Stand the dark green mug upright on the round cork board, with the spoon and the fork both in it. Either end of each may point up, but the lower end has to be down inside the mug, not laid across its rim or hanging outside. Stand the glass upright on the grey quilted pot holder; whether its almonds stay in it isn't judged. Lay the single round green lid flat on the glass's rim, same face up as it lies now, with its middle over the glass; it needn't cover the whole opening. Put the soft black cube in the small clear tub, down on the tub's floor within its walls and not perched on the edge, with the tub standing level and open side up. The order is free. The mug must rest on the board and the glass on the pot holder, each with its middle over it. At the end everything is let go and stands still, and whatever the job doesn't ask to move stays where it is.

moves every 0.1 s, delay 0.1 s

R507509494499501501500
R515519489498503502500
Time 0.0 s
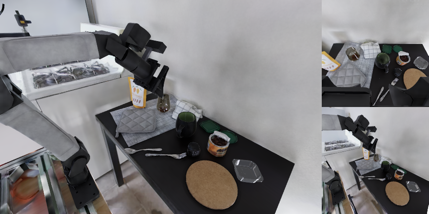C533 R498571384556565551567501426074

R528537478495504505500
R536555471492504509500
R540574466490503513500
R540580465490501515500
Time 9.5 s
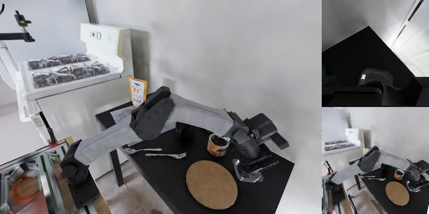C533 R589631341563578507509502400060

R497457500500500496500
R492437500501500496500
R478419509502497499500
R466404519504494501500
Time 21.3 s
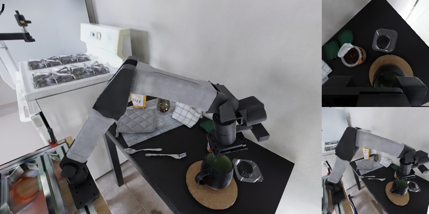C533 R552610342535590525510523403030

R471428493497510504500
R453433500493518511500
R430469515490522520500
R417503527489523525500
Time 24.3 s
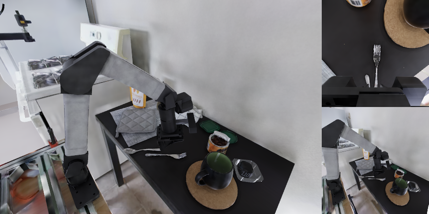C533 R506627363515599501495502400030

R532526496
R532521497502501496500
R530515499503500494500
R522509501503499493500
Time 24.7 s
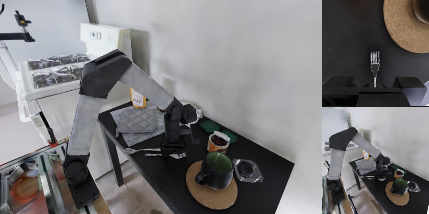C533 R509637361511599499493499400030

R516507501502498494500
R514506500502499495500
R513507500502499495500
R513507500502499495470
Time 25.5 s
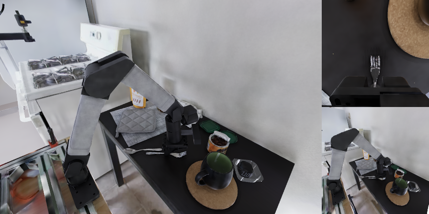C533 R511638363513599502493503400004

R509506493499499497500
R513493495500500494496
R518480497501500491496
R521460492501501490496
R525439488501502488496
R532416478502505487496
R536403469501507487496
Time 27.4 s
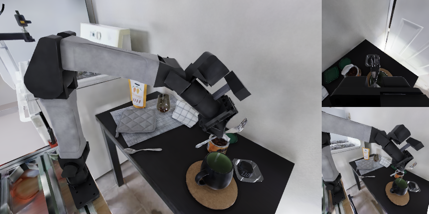C533 R552584336579562498493506400004

R541466495494490462496
R530465498496491470496
R521466499497493478496
R513473498498495485496
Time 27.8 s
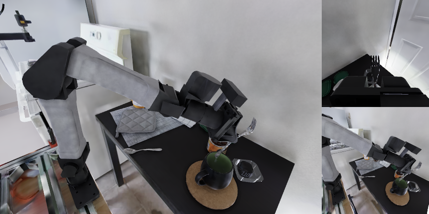C533 R561584334593537501500502400004

R507482497498496491496
R504487497498497495496
R502490497498497496496
R501492497499497497496
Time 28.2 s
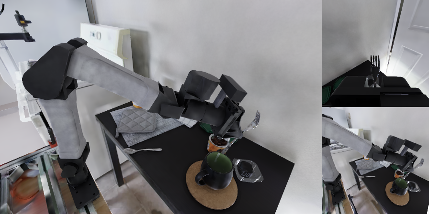C533 R563580334595530502502502400004

R501493497499497497496
R500494498
R499496500
R499496502
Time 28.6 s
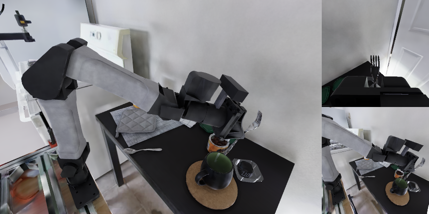C533 R564579333596528504504501400004

R499496501
R499496500
R499496500
R499496500
R499496500
R499497500
R499497500
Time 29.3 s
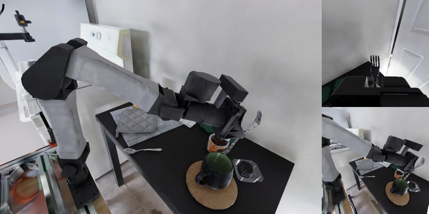C533 R564579334596528505505501400004

hold
hold
hold
hold
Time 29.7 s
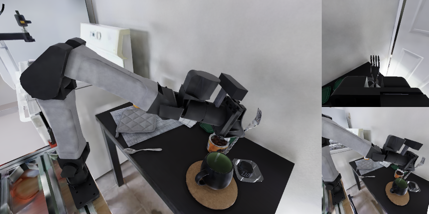C533 R564578334596527505505501400004

R498509500
R495517500
R492532501
R490540501
R492542502
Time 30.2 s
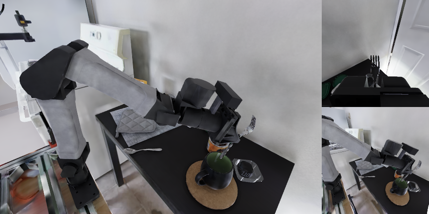C533 R561586333595530505505501400004

R496541502
R502536502500501496496
R504536502
R505529502
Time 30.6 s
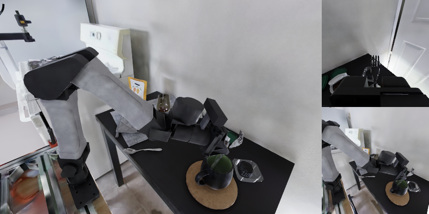C533 R557598333596529505505501400004

R505521501
R506512501
R505508501
R503510501500501501515
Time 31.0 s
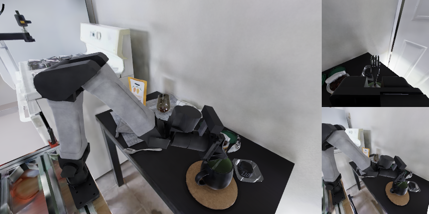C533 R557602333596527505505501400004

R502514501500501502515
R501515501500501503514
R501515501500501503500
R500515501500501504500
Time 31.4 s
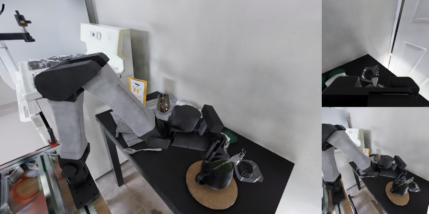C533 R558602333597525505505500400018

R500511501
R500505501
R500488500500501498500
R499473500500501496500
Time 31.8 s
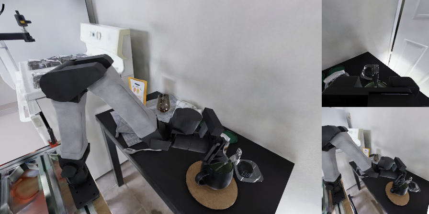C533 R558605334596528504505500400018

R492455508500498498500
R485438516499496501500
R474433537497491506500
R467438554494486512500
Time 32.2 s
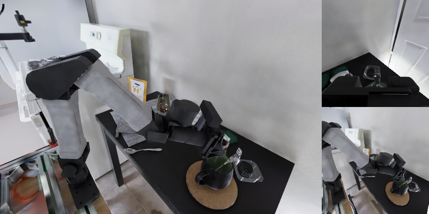C533 R555596337596528506507500400018

R458457564492483519500
R450476564489483525500
R446493561486484527505
R443499559485484527506
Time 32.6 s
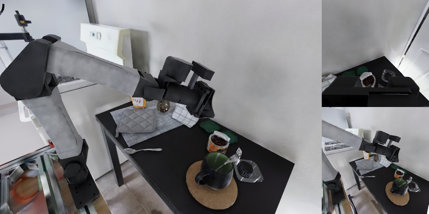C533 R546578361590537523526497404019

R444502559484483524505
R449506559484484522500
R453516559483484520500
R454523559483484519500
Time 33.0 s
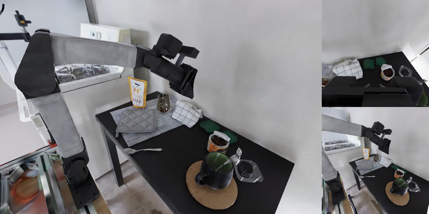C533 R531575387575556536548493412024

R456524558484484516500
R460521559485485514500
R465519560487486512505
R468519560488486510505
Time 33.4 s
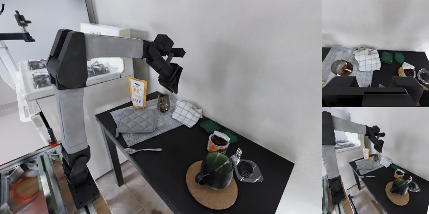C533 R518584412557572540567488426026

R473522553489488509500
R478524546490489509500
R487524534492492507500
R493522525493495506500
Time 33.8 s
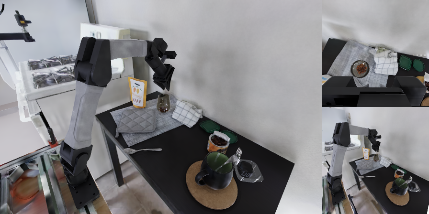C533 R510593433545579541578487439029

R497516513495497505500
R500510508497498504500
R499502502499498503500
R498497500
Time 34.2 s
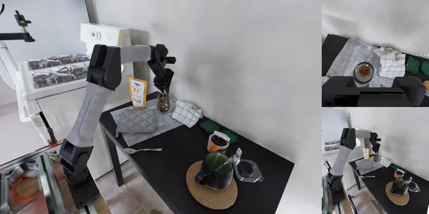C533 R510601439542583537580487441029

R497494499
R498494499
R498494499
R498494499
R498494500
R498494500
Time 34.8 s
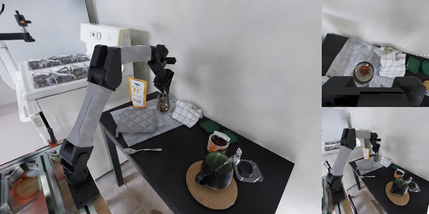C533 R510601439541583537580487441029

R499496500
hold
hold
hold
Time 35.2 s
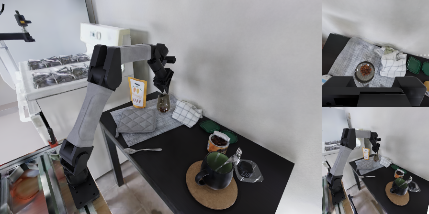C533 R509600439540584538581488442029

hold
hold
R505506506
R510513511
R515526518
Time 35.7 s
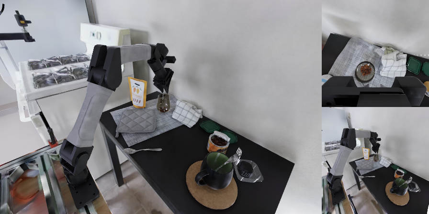C533 R509599440540583539581488443029

R518540521
R516545517
R515540513
R513526508
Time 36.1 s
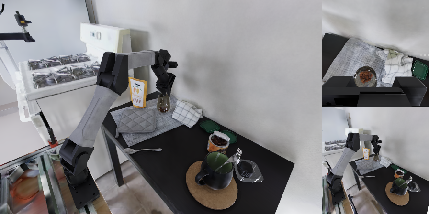C533 R512610444538585536582488443029

R513515507504500497500
R511509505504501497500
R507510500
R505508498501501499470
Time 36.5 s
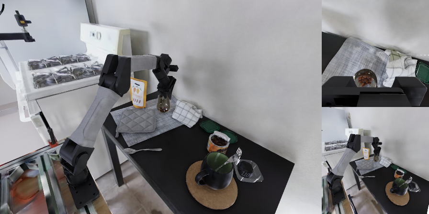C533 R514614446539584538582488444029

R505505499501501499470
R505501500502501499485
R504502500
R504502500
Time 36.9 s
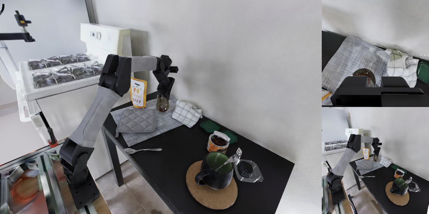C533 R514615446538585537582488444003

R504501500
R502489499503501498498
R501477498504501497498
R500460498504501497498
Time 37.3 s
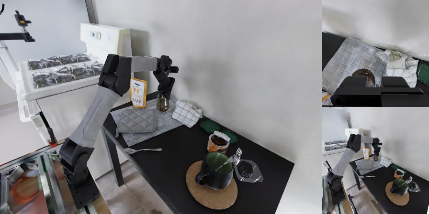C533 R515615446539584539582488444003

R500443499504501497498
R486432487503499499498
R473426477502497500498
R455443464500495502498
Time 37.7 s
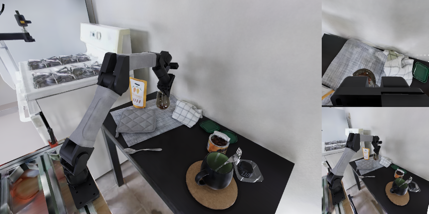C533 R513607444539584539582488444003

R442460456498493503498
R437483457498492503498
R435497468500490501498
R442505481503490500498
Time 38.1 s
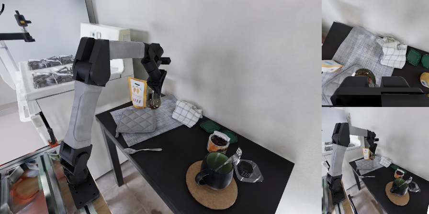C533 R498599426534587535584488447003

R451505489506491498498
R467502499509493497498
R478500503510495496498
R489497510511497496498
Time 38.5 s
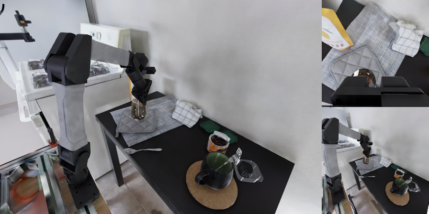C533 R481607416528590533589489456003

R494495513510498496498
R498490516509499496498
R498486516508499497498
R499484514508499497498
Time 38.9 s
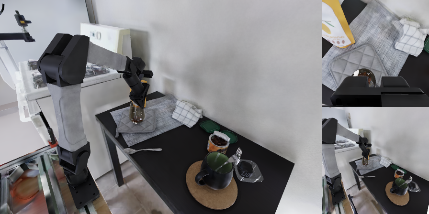C533 R479611416529589536589489457003

R498485512507499498498
R497485510506499498498
R497485509505499498498
R497487509505499498498
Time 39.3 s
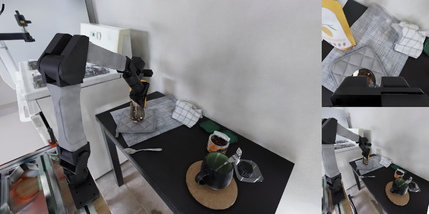C533 R479610417529587539589489457003

R499490507504500499498
R501494505
R501497503
R501498502
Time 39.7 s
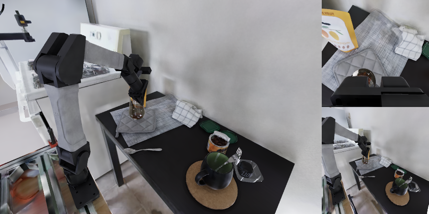C533 R478607419530586542590489457003

R501498502
R501498502
R501498502
R501498502
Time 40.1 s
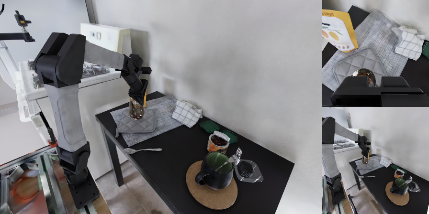C533 R478607419530586542590489457003

R501498502
R501498502
R501498501
hold
hold
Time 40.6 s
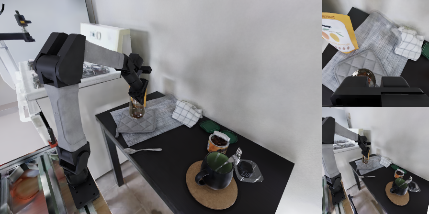C533 R479607419530585542589490457003

hold
R500505502
R500510505499499500498
R500514506
R500518506
R499521505
R498524502
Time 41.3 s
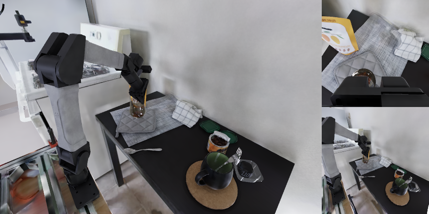C533 R479606421531584544589490456003

R497524500497499501498
R496524497496499501498
R495524495495499502528
R495525493494499502528
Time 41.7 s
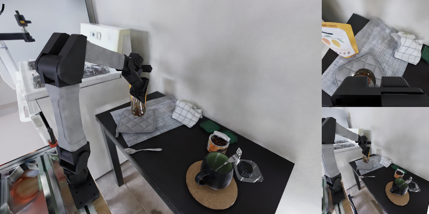C533 R480606423532582546589490456005

R494526492494499502522
R493527490493499503500
R493527489492499503500
R494522490493499503500
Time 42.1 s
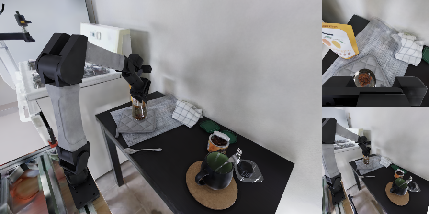C533 R480608423532582547589490456030

R497512493495499502500
R498503496
R498487497501500499500
R498474497503500498500
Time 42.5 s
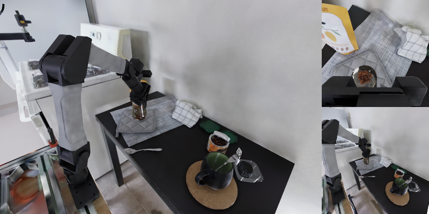C533 R479613422530585543590490457030

R492455493501503501500
R488435488500505503500
R486420480498513507500
R486416469497521511500
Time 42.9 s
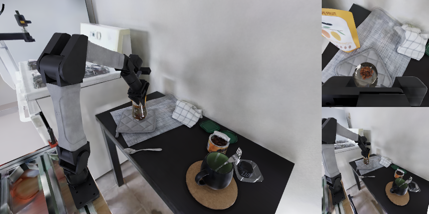C533 R476605420529587541589491456030

R490442447492530516500
R493471428487536519500
R496503413485539521500
R498516410486541520500
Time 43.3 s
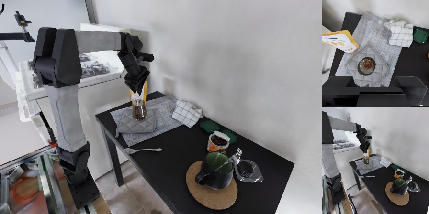C533 R475590411526592530576499435030

R494527415491537516500
R490532423495533512500
R491537435499528507500
R498539447503525503500
